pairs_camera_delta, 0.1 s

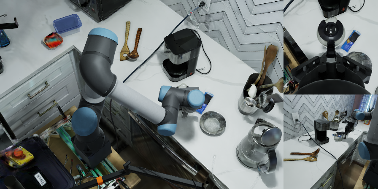R 222 74 1772, -3 20 98, 100 -7 5, 25. Camera 1645, 0 -52 -85

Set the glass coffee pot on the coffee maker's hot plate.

position x=+1 y=-6 z=-9 grip=-25
